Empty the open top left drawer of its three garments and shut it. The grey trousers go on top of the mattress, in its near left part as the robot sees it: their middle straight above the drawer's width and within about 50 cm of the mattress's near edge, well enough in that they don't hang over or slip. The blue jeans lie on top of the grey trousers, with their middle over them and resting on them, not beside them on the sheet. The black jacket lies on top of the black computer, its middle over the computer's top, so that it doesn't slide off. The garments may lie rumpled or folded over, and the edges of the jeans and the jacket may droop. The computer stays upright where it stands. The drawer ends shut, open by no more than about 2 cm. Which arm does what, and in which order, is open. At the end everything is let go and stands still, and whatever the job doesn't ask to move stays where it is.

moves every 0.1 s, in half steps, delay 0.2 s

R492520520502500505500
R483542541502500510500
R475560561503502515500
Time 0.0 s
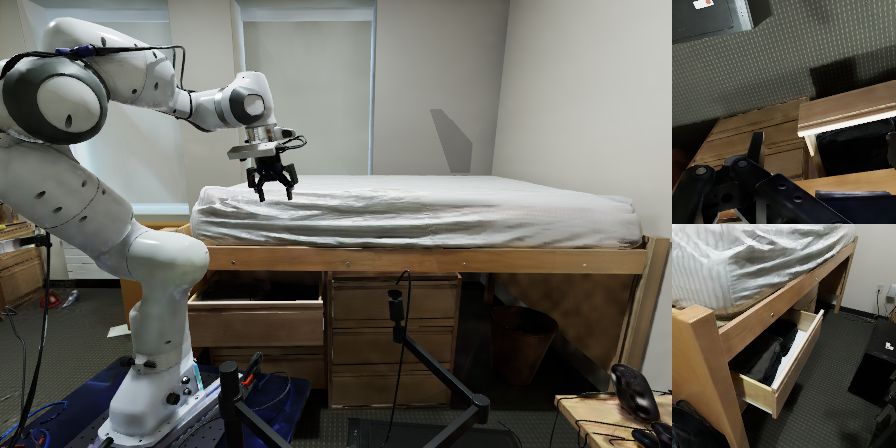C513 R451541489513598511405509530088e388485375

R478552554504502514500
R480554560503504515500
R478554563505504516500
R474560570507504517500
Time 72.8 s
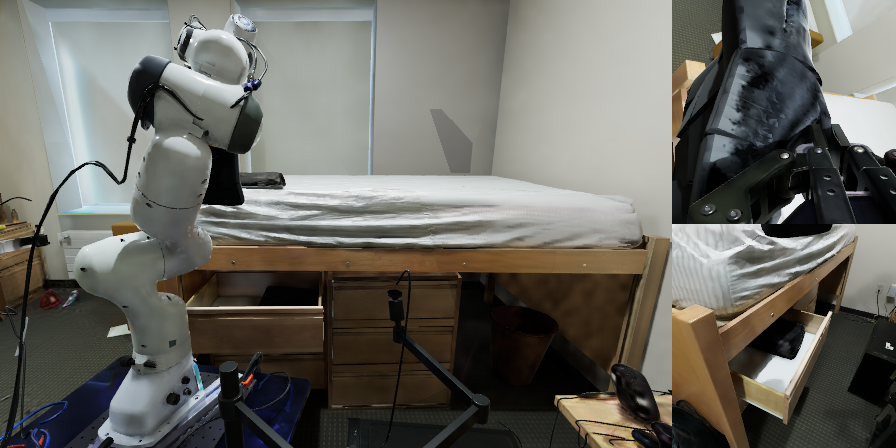C513 R388458555444548568523431568009e434483406

R482416611515496506491
R478438610516500504491
R479454595514502503491
R485464594516502504491
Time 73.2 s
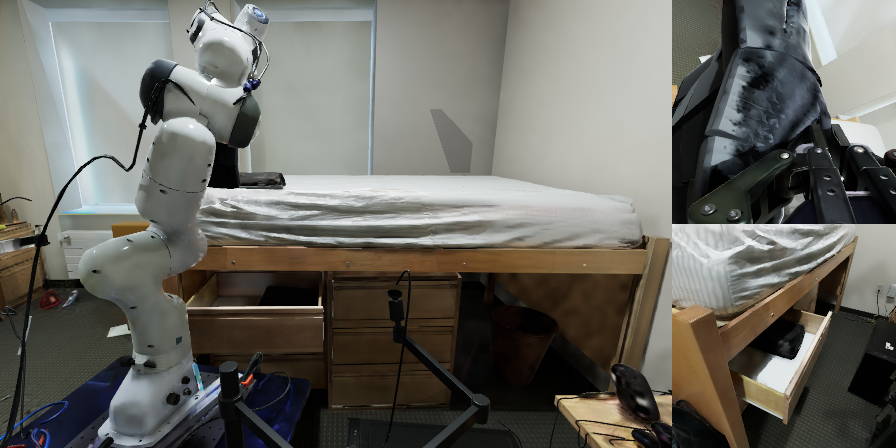C513 R387446569440541568525428565009e429481421

R488472595515504506491e458502580
R492478588515502506491
R489482589514502507491
R489484589513502509491
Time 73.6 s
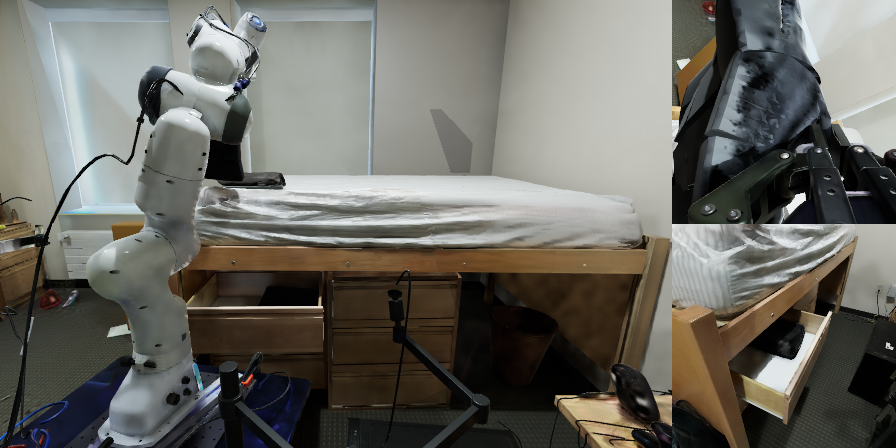C513 R385443583441536573529425560009e423480432

R490486583513500509491
R488490587513500509491
R488494591513500509491
R491502590511500510491
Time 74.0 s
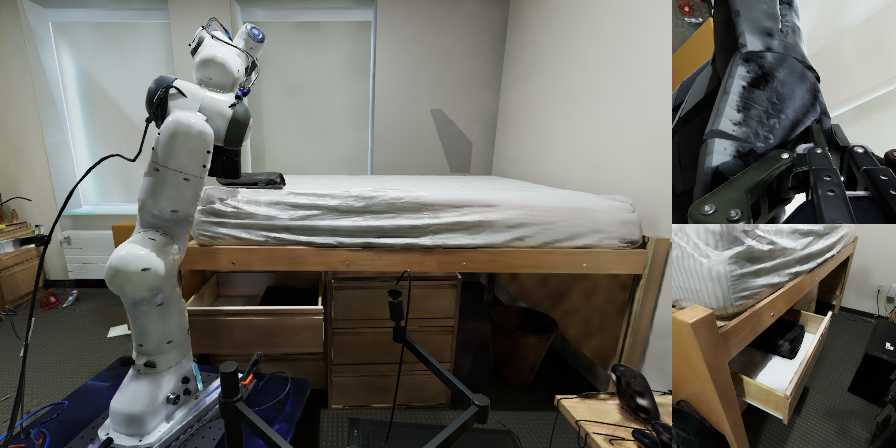C513 R382441595442529576533423554009e420483443

R491520595510498512491
R491532599507498513491
R490538592506498510491
R486550590504500509491
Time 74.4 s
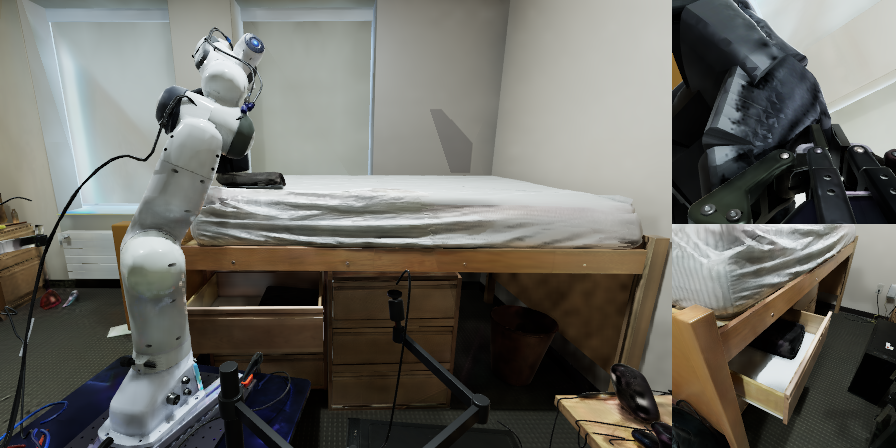C513 R381442607443523579536421549009e419488454

R482562585501500507491
R481560574
R481568571
R481574571499500502491
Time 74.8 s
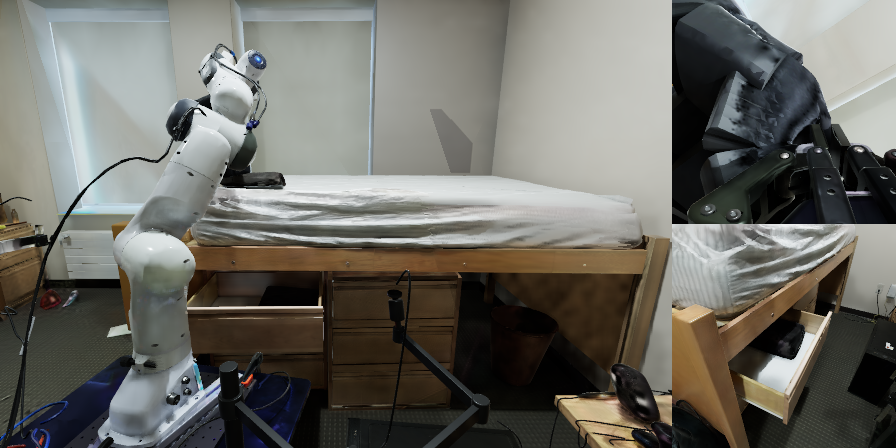C513 R380448618443520580539421547009e418494463

R482572565
R481588567
R479598570498500499491
R480588564
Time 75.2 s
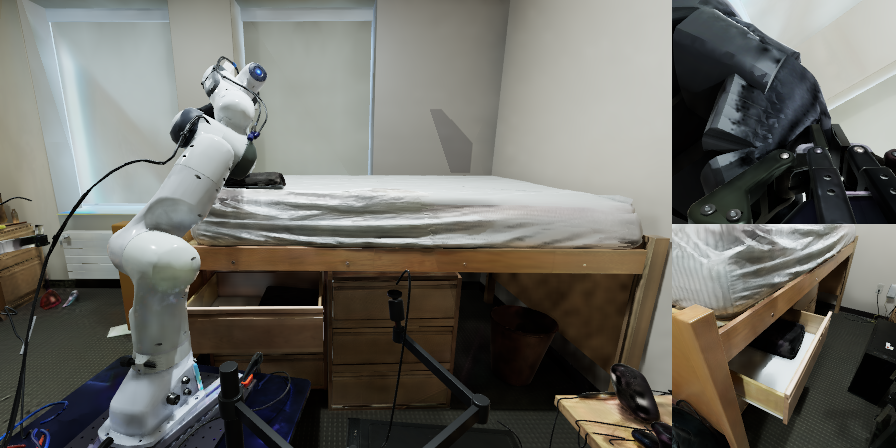C513 R379456626444519580540421547009e417500469

R480594564499500497491
R480610564497500494491
R481606553496498491491
R480620555493498487491
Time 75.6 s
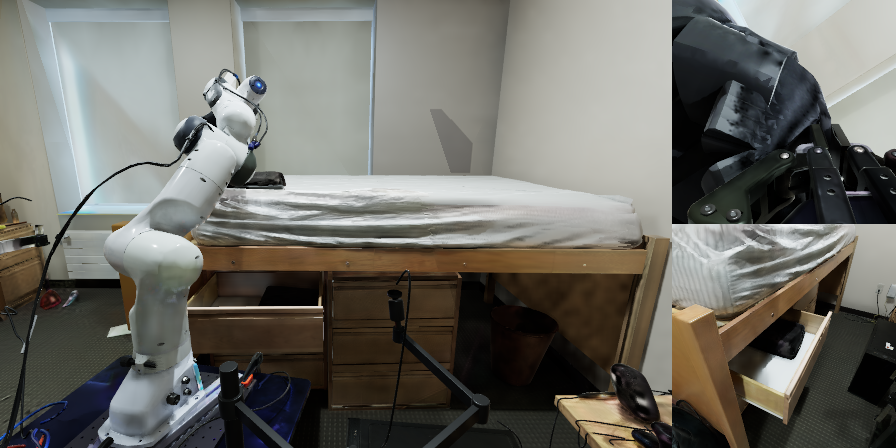C513 R378462633445515582545422545009e415504474

R481632553490496485491e480540534
R481636553491496484491
R478628542491494484491
R475632539488492485491
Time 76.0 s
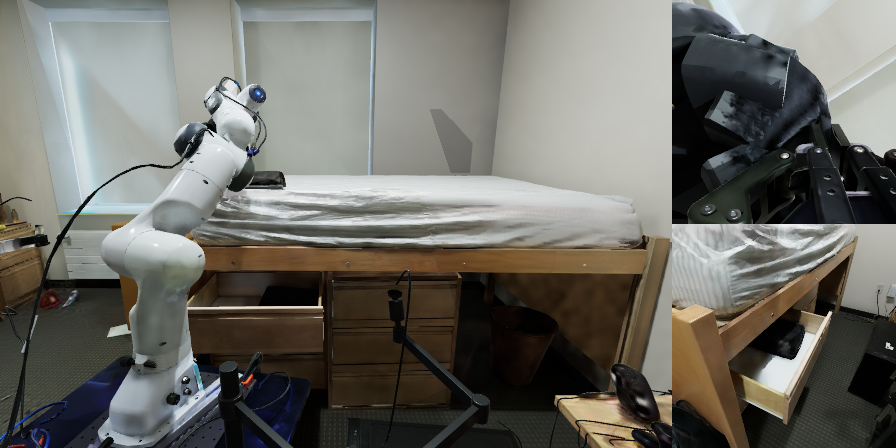C513 R378466638447514584547423542009e413508477

R474636536486490484492
R472640535484490483492
R470638532484490483491
R468640531484488483491
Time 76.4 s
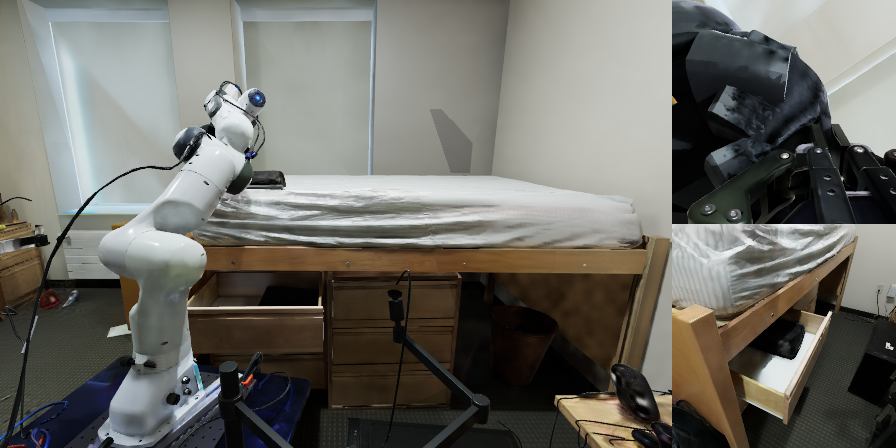C513 R379468640448513585548422541009e411510479

R467638528484488483491
R466636525483488482491
R465640527483488482492
R464640526483488482492
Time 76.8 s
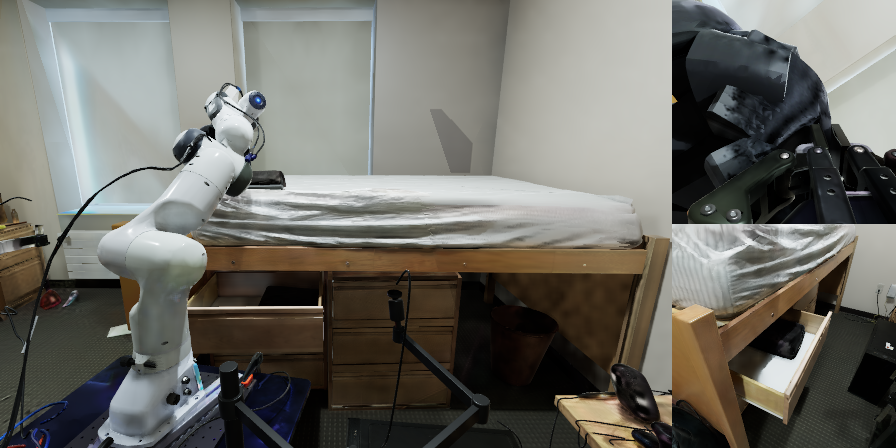C513 R379468641449512585548422540009e411511480

R465640524483488482492
R465638524482488483491
R466638523480488483492
R464638522480488483491
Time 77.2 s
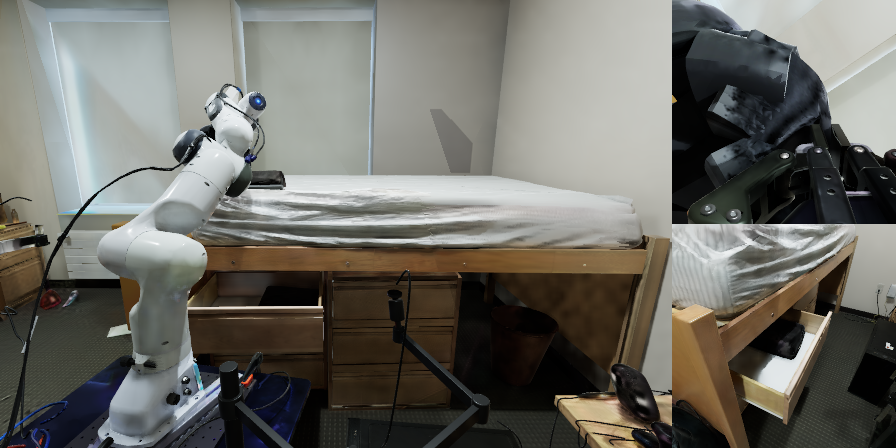C513 R379469641449511585548422539009e410511480

R464638522480488483491
R464638522480488483491
R464636522480488483491
R464636522480486483491
R464636522480486483491
R464636522480486483491
R462636521480486483491
R463636519481486481491
R500500500500500500491
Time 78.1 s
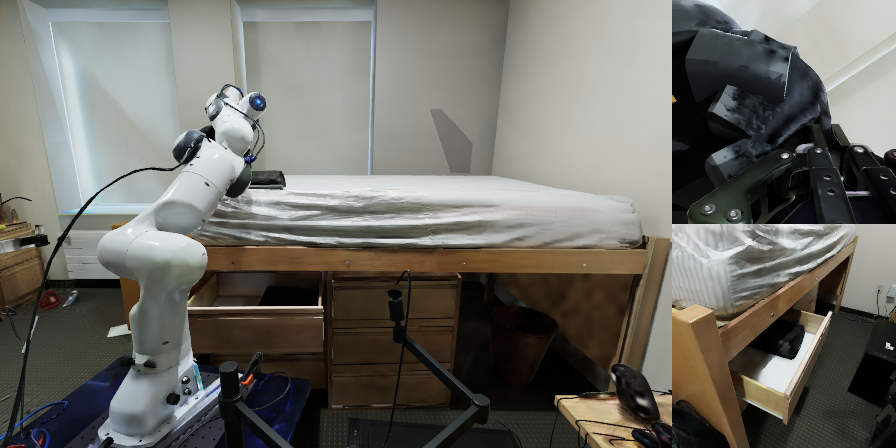C513 R380469642449511586549422539009e410512481

hold
R496508500
R484532505496496495491
R480544508494494494491
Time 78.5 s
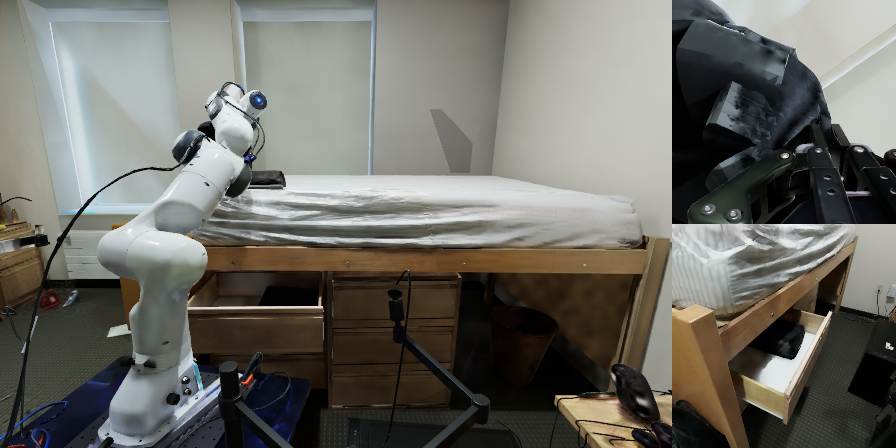C513 R382464641451507587551422536009e410511481

R479546509494494494491
R479546509494494494491
R482544509494496494491
R483540507495496493491
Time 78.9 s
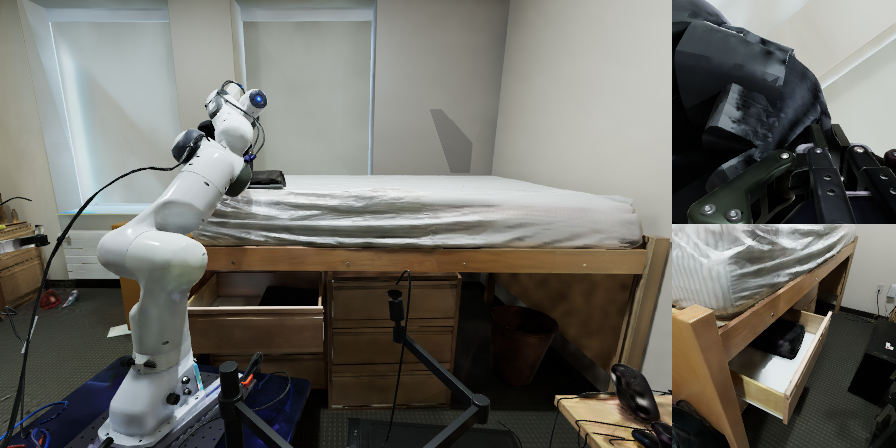C513 R382464641451507587552422536009e410511480

R486538506495496493491
R490534506495496493491
R493532505497498494491
R494532506496498495491
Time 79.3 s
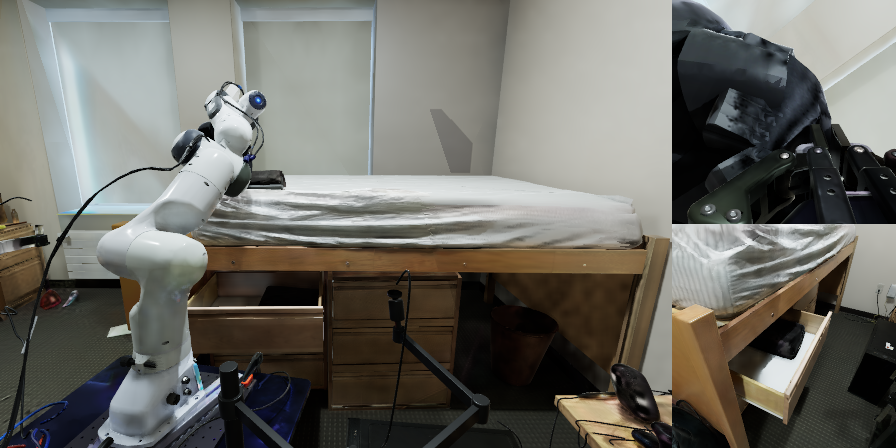C513 R380465641450508586551422537009e410511481

R494532506496498495491
R496530507497498494491
R497530505497498494491
R497530505497498494491
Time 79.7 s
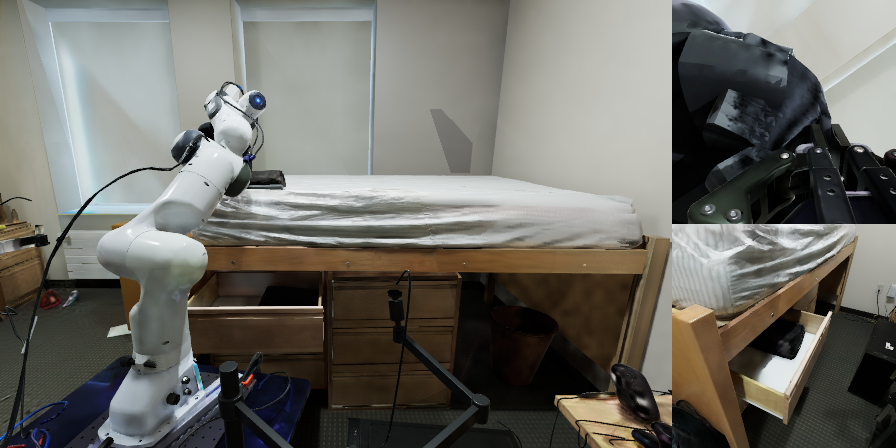C513 R380465641450508586551422537009e410511480

R496514495507496483491
R494496486518492471491
R495480475528490465491
R499464468535490460491
R505456464538490459491
R505448464540492458491
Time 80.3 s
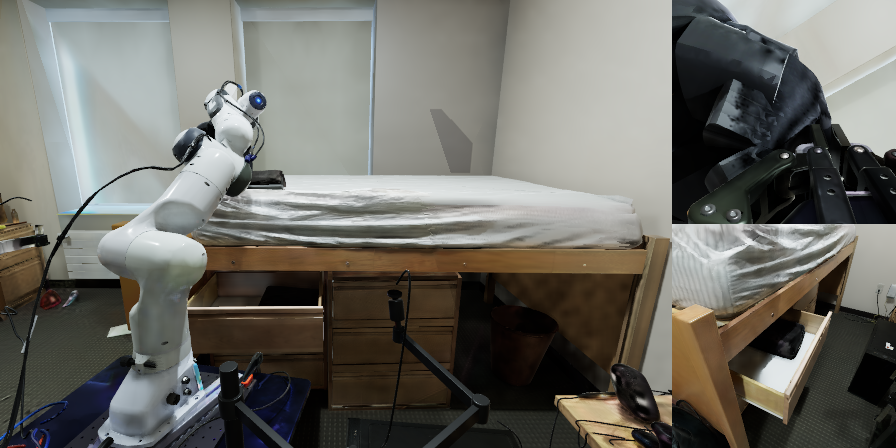C513 R379463639447506584538413530009e412510479

R503446468542492459491
R502444471544492460491
R501444476546492461491
R507442479547492462491
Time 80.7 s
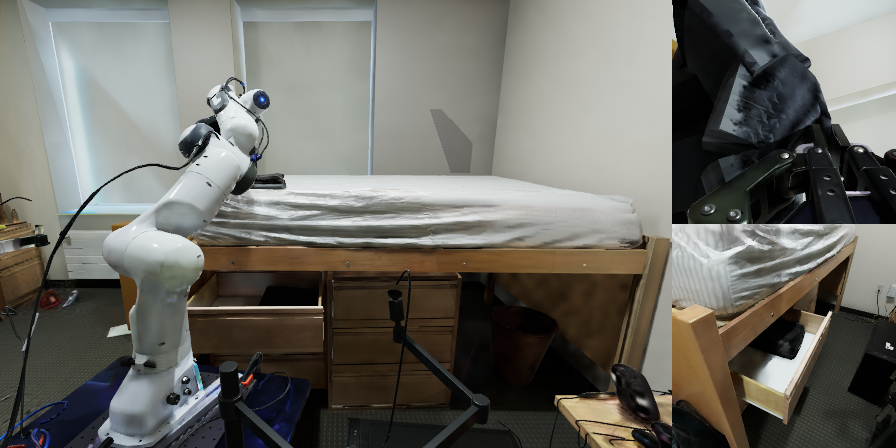C513 R378460635442503582518403517009e416509477

R511440479547492462491
R509438478546490463491
R509446482535492476491
R512450486525496486491
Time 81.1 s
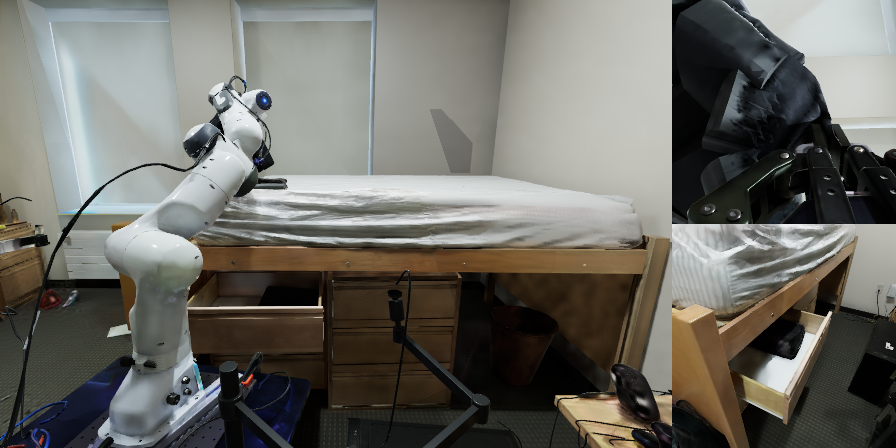C513 R377457633438499579498400497009e418510478

R515456490517500493491
R512458490513500498491
R510456489510500498491
R510456489510500498491
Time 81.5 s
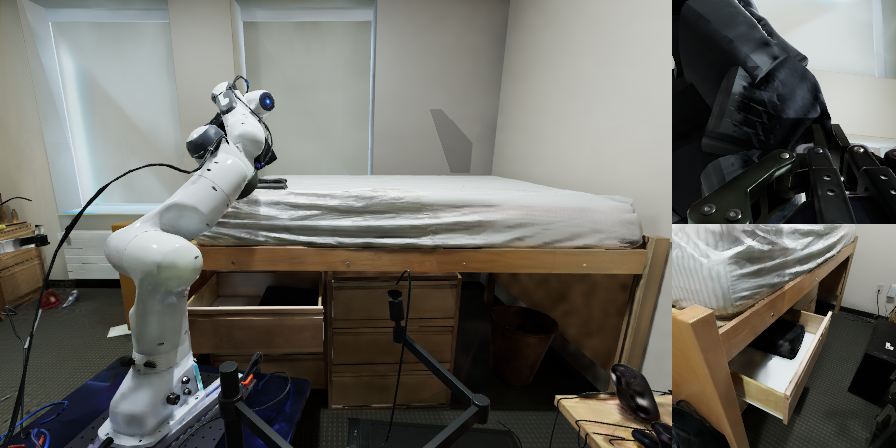C513 R378456633437498577492401491009e418511478

R509460491509500500491
R505474496506502501491
R500488500
hold
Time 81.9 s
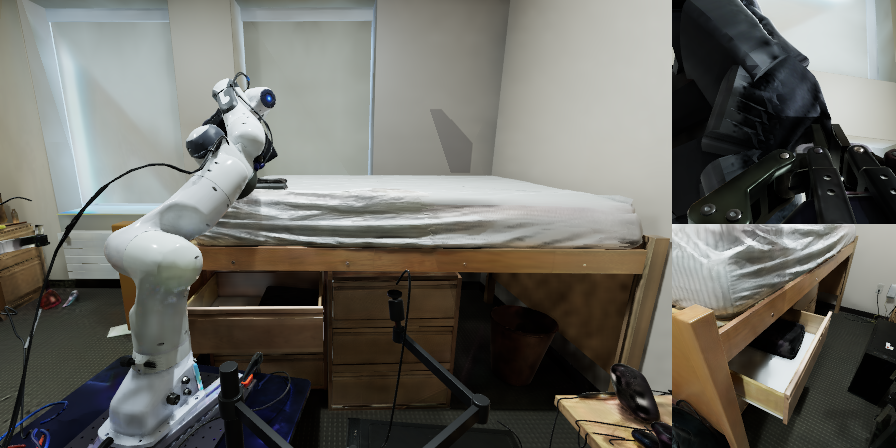C513 R379450631436495577492401487009e417511478

R496502503
hold
hold
hold
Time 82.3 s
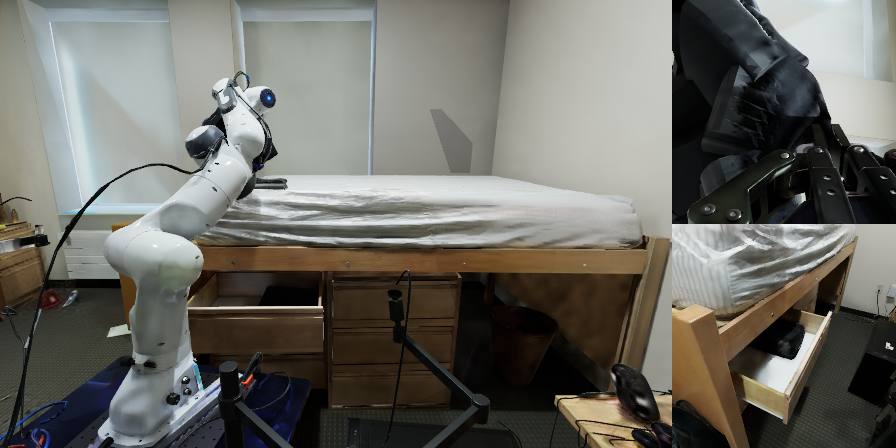C513 R378451632436495577492401487009e417511479

hold
hold
hold
hold
hold
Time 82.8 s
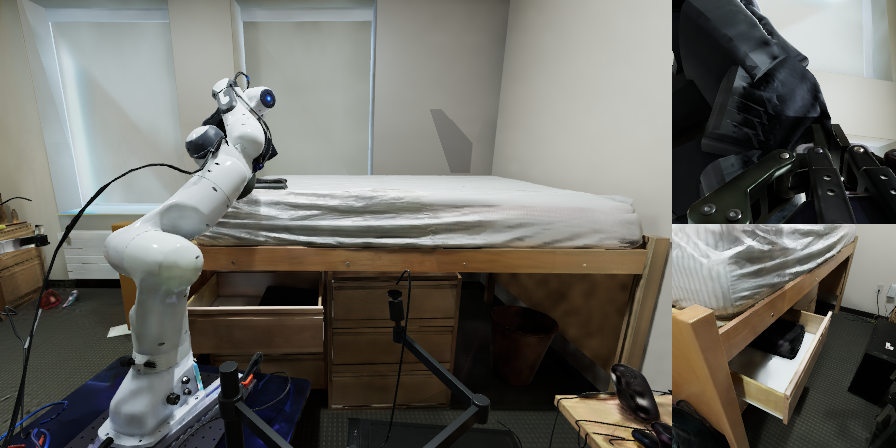C513 R379450632437494577492401486009e417511479

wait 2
R496524512499502502491
R495546527498504504491
R495566540497506505491
R496582550495506504491
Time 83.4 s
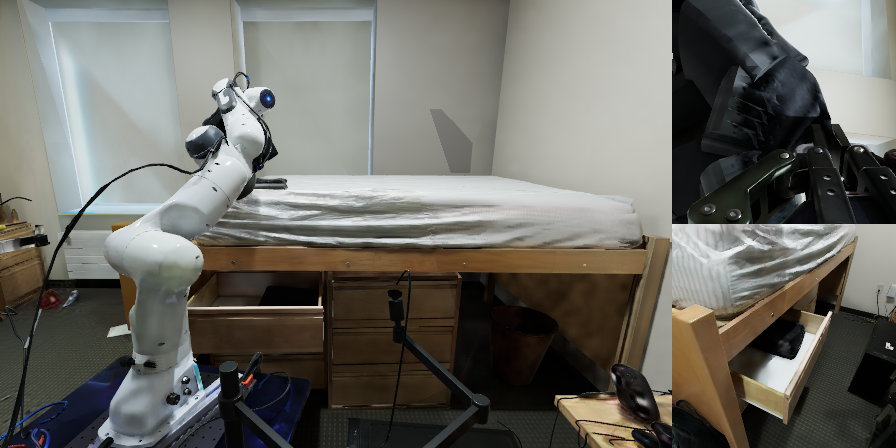C513 R379451633438494578493401486009e417512479

R497588553495508504491
R497588553497508505491
R497588548497508505491
R498600546494508503491
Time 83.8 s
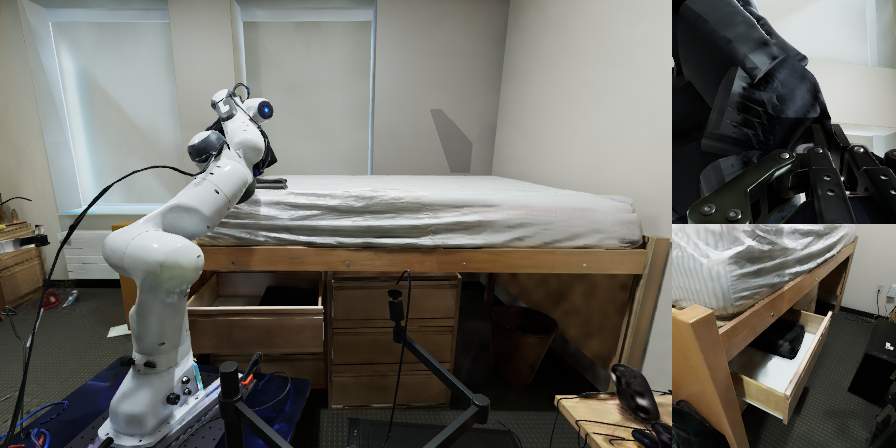C513 R378460639441492580496401487009e416515482

R499584536493504501491
R498586533494504499491
R500582530494504499491
R502584530495504497491
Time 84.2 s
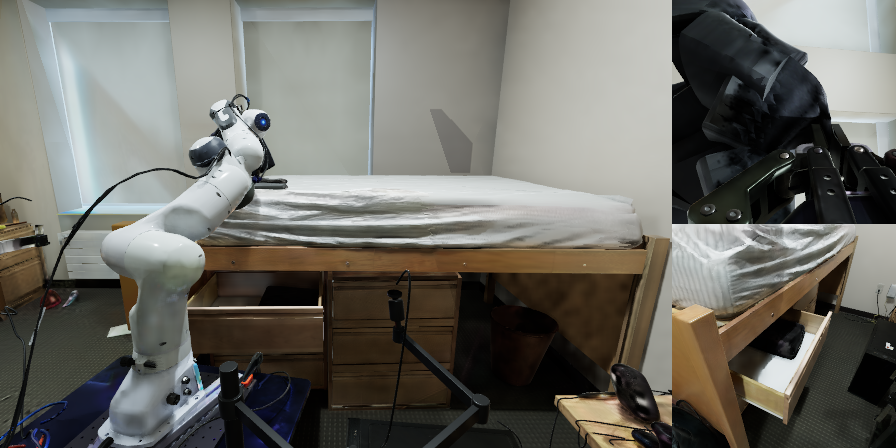C513 R378468643444491582499401488009e415519484

R499576527495502497491
R500574525495502497491
R500568522495502497491
R500566522495502497491
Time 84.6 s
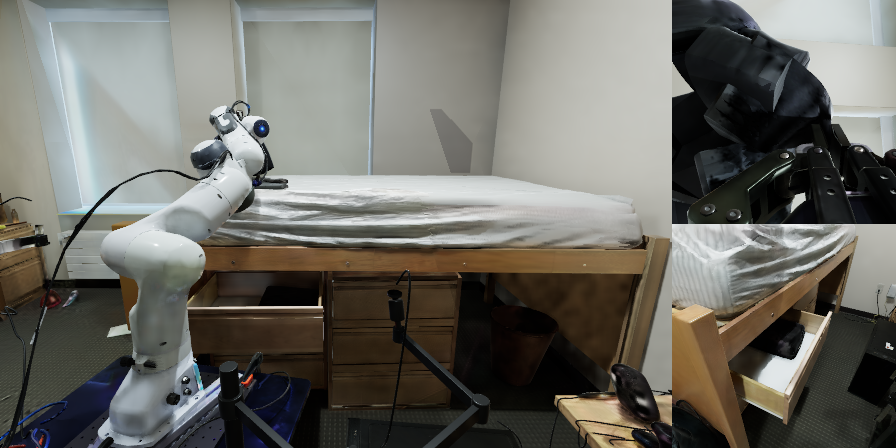C513 R378474646446490583500401489009e415521485

R498564521495502497491
R498564521493502496491
R496566520493500496491
R496568520494500494491
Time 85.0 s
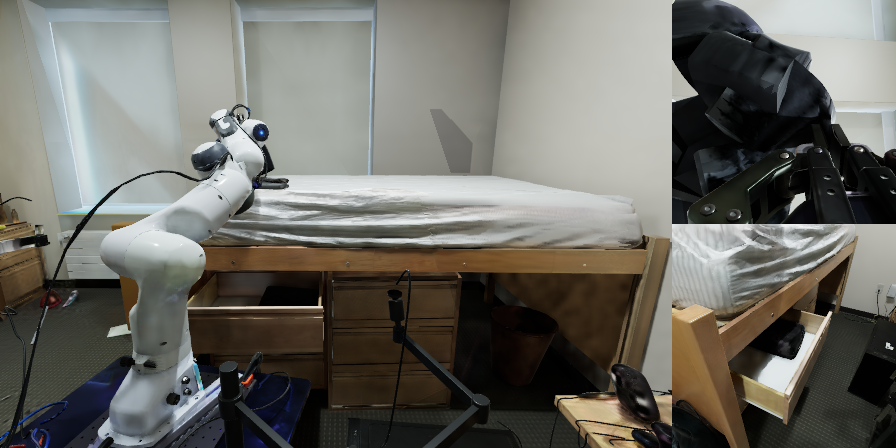C513 R378476647447490584501401489009e415522486

R497566519494500494491
R498562517494500494491
R496556516493500496491
R495552513493498496491
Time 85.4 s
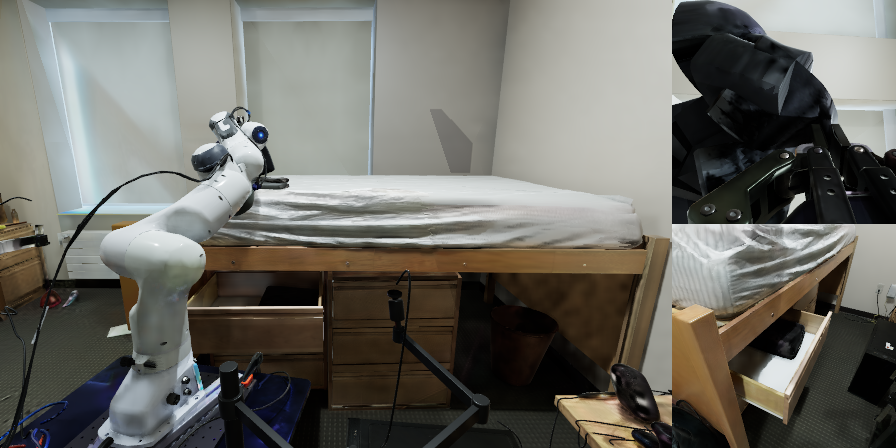C513 R378478648448490585501401489009e414523486

R495550513493498496491
R495550513494498494491
R496544512494498494491
R495534509
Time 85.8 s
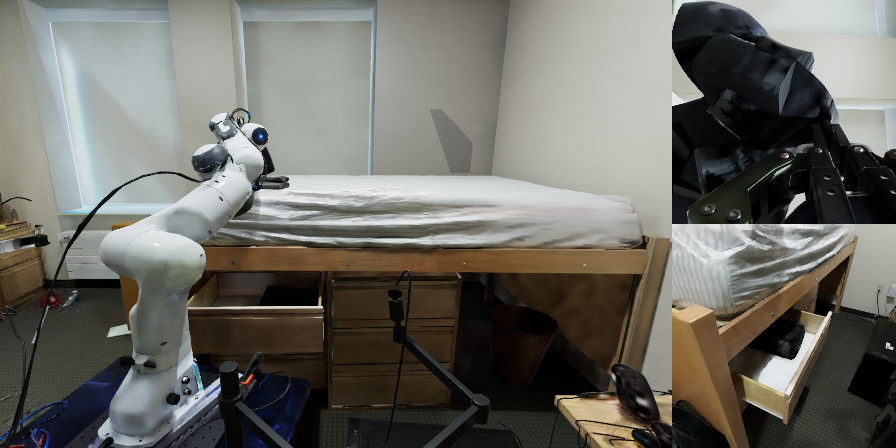C513 R378481649448491585500401489009e414524487

R494520503
R494506499
R495496497
R497494496
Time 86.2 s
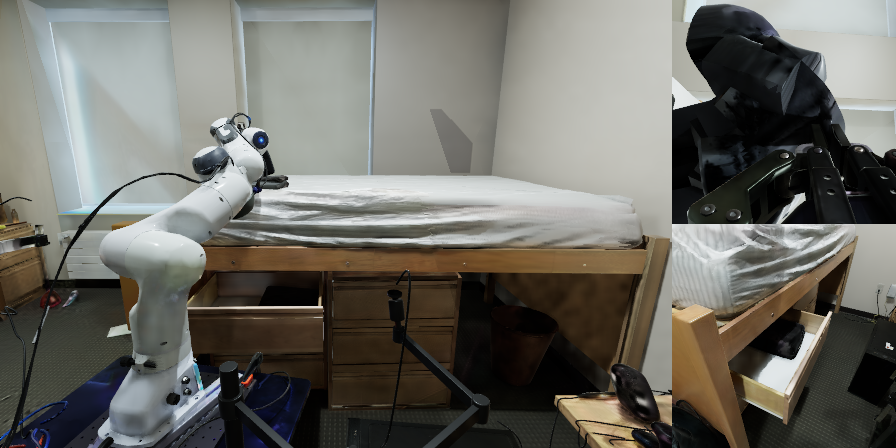C513 R378486650448493585498400491009e414525487

R499492497
R502492496
R502492496
R504492497
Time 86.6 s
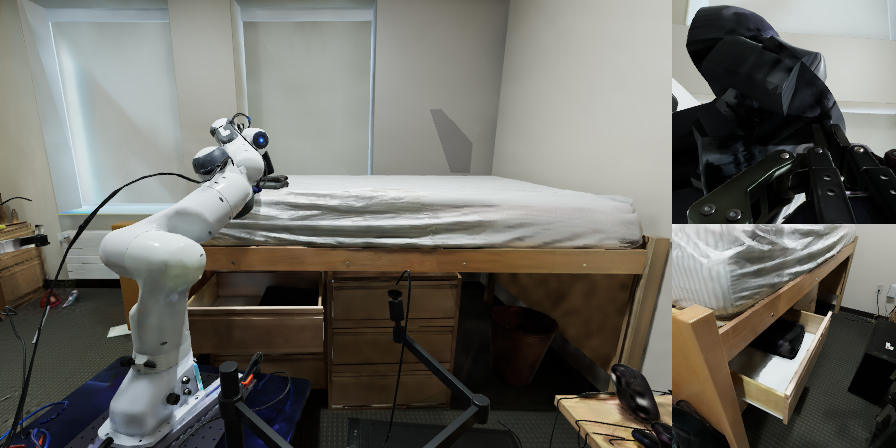C513 R377486650447494585498400492009e414525487

R504492497
R504494497
R503496499
R501496498
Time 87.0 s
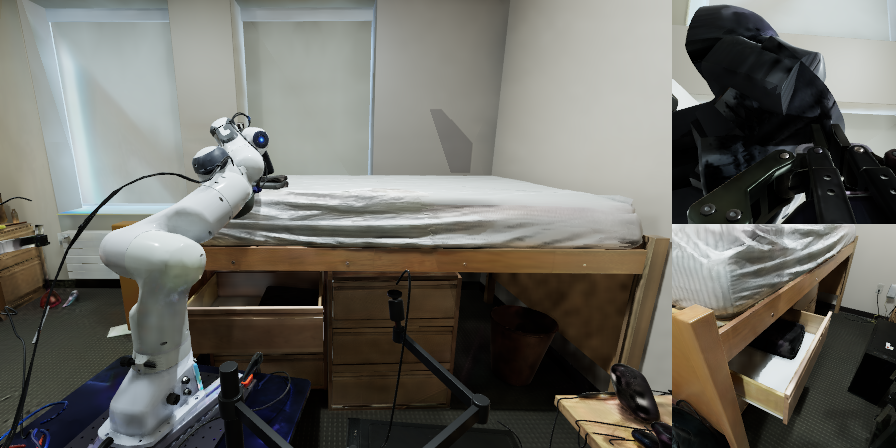C513 R377486650447494584498400491009e414525487

hold
hold
hold
hold
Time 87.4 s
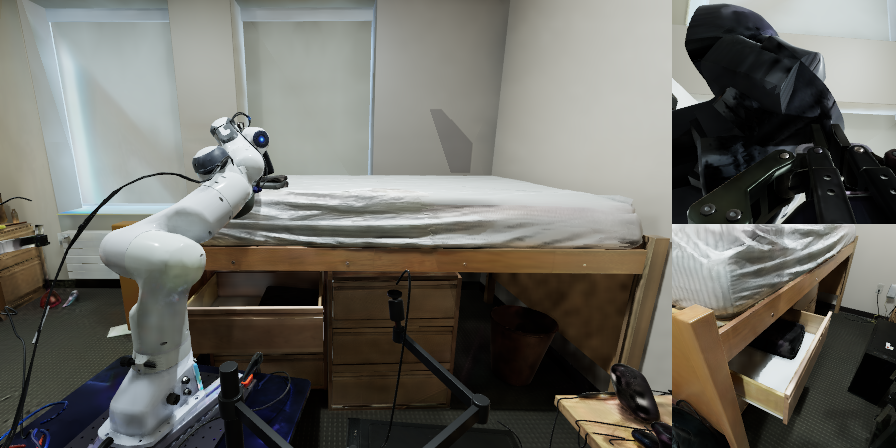C513 R378485650447494584498400491009e415525487

hold
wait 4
R506528501493502492491
R513556500487504482491
R520580501480506474491
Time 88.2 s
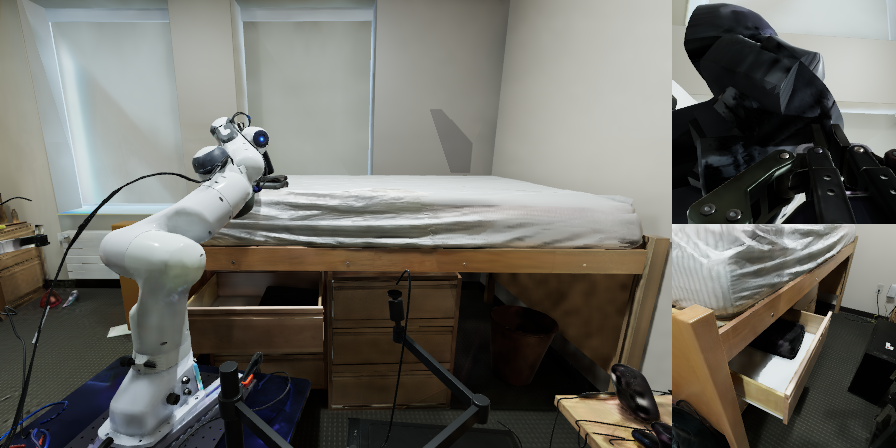C513 R378485650447494585498400492009e415524487

R523596499477506467491
R523602494474504464491
R521604491474502464491
R515578490480502474491
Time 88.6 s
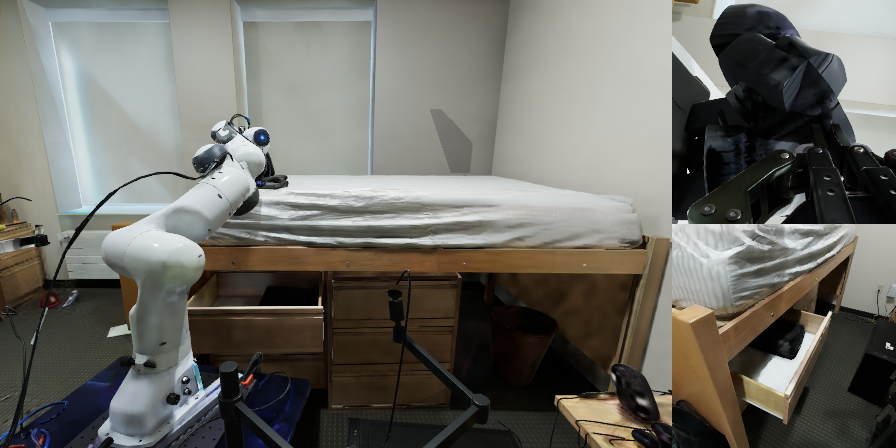C513 R381495650449507586486401500009e418522485

R514572487479502475491
R510564485481500476491
R508562484481500476491
R507546486484500483491
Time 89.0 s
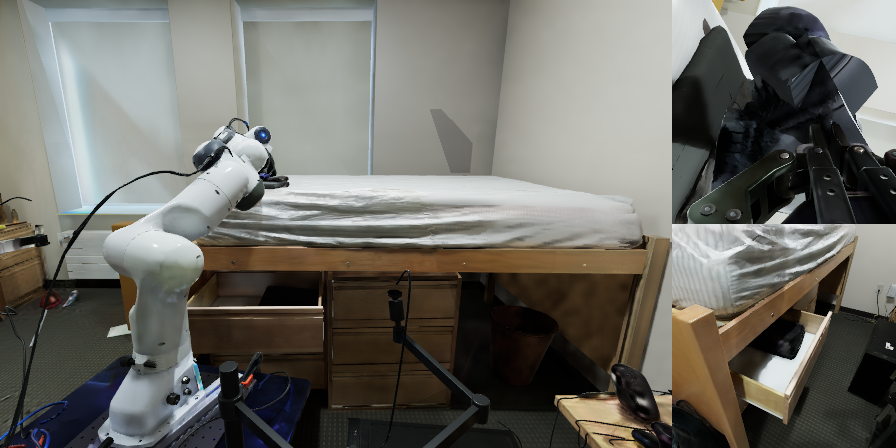C513 R383505649451521585474404509009e420519483

R507542488487502486491
R506538489489502487491
R506538489489500487491
R505536491489500487491
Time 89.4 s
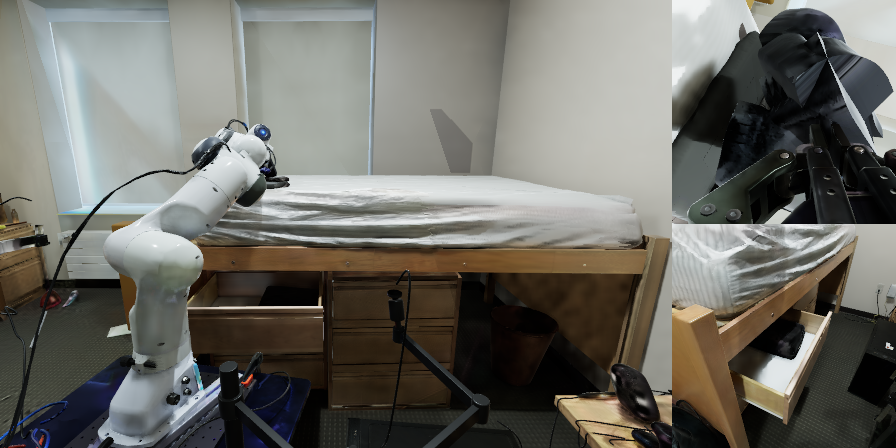C513 R384510648453529583467407513009e421517481

R505534491488500489491
R505532491489502490491
R503530490489502490491
R500524491491502491491
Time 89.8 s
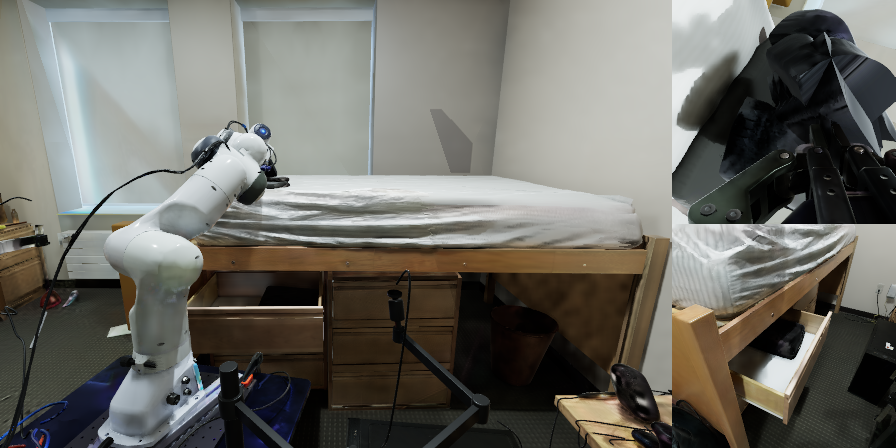C513 R385513647454534582462409516009e421516480

R499518493492500494491
R498514495494500494491
R497512496
R497510496
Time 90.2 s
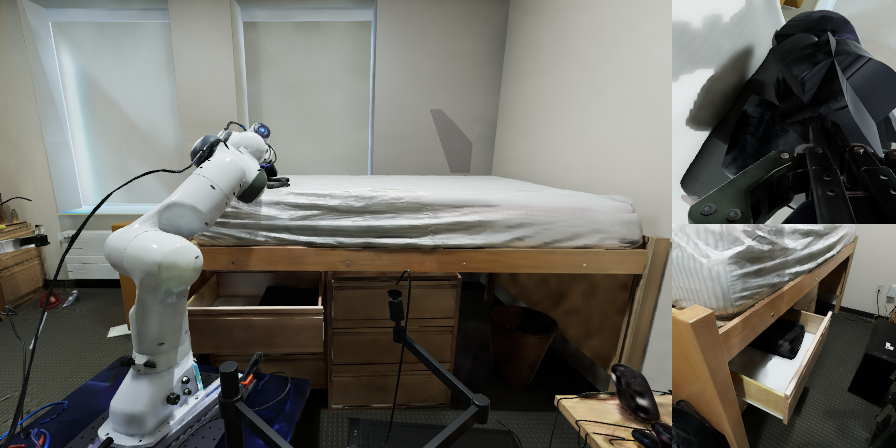C513 R386515646454537581460410518009e421515480

R496508498
R496506498
R496504498
R496502500
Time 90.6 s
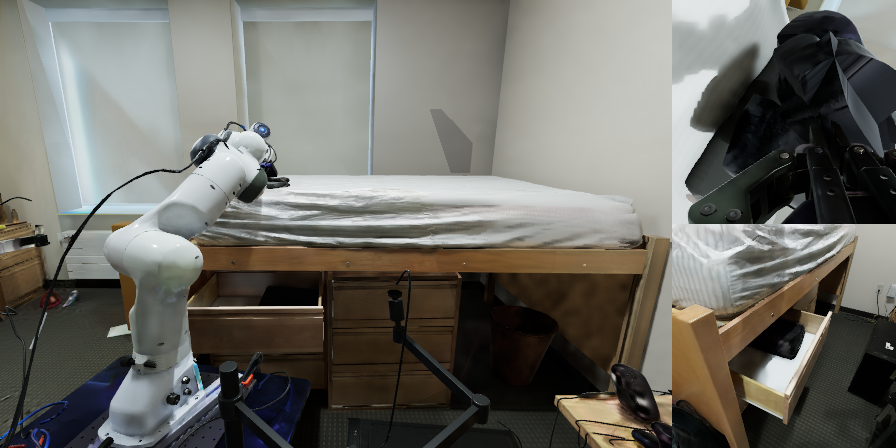C513 R386516646455539581458411520009e421515480

R496502500
hold
hold
hold
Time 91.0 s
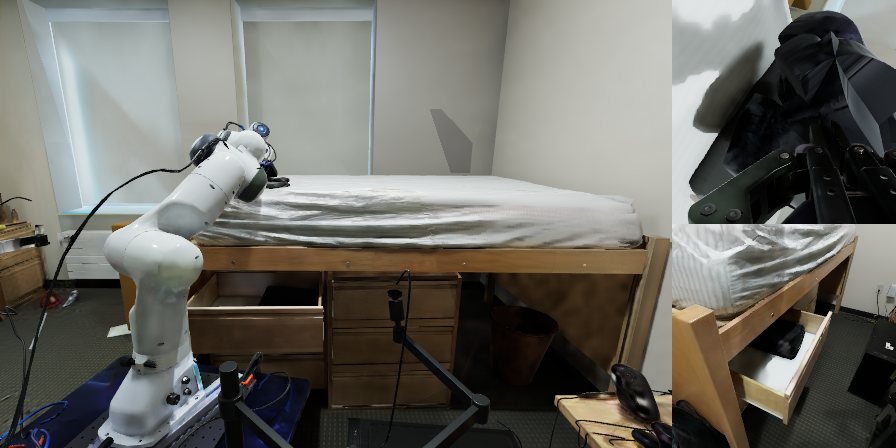C513 R385517646455540580458411520009e421514479

hold
hold
hold
hold
hold
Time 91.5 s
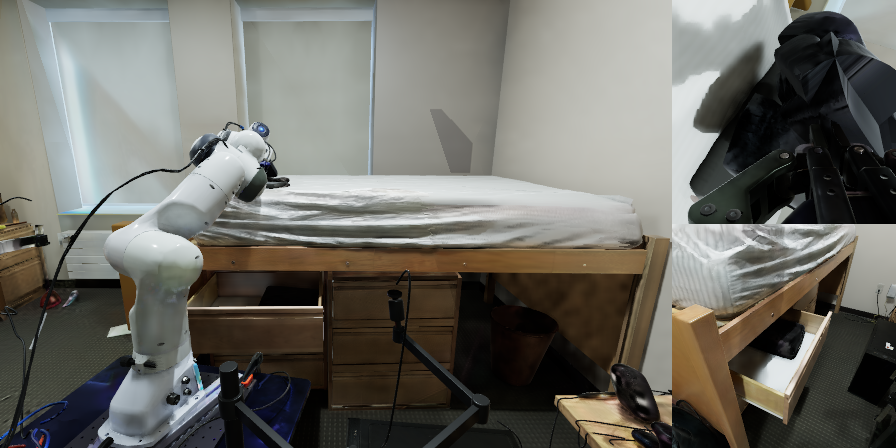C513 R385517646455540580458412520009e421514480

hold
hold
hold
hold
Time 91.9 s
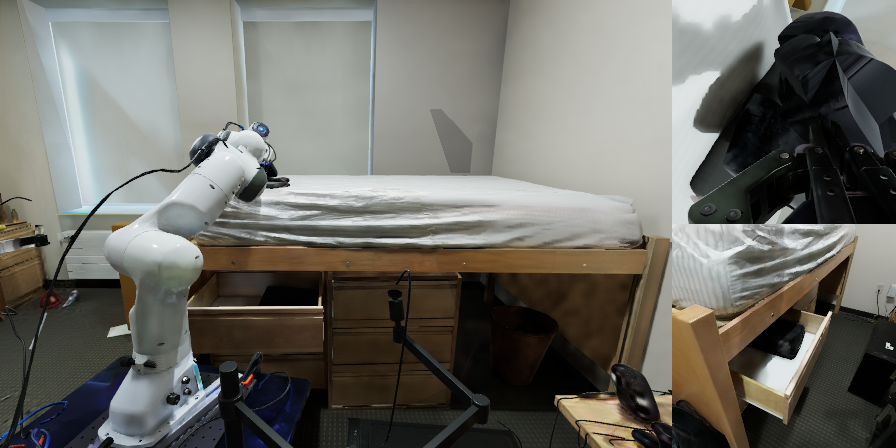C513 R385517646455540580458412520009e421514480

hold
hold
hold
hold
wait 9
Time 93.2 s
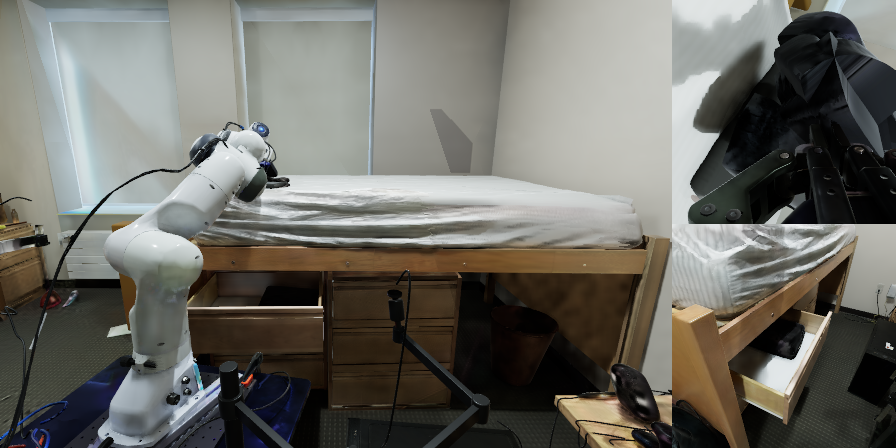C513 R385517646455540580458411520009e421514480

hold
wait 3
R506514501
R513530500
R513530500
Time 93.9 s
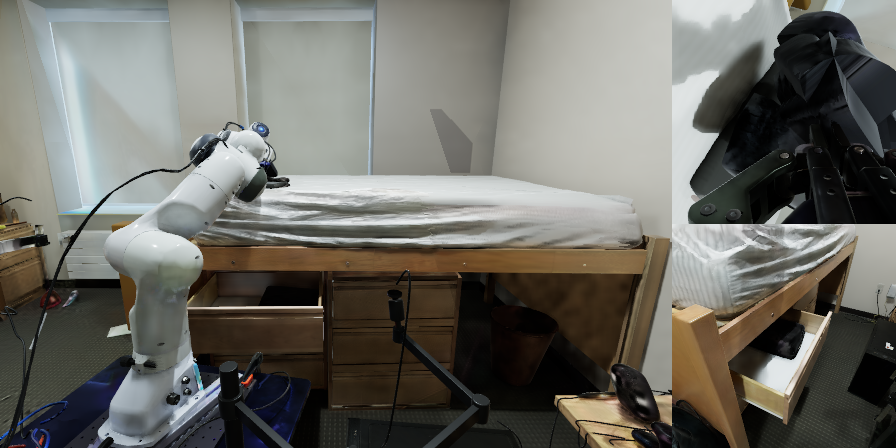C513 R385516646455539580458411520009e421514480

R519540499
R520540497
R519540494
R513530493
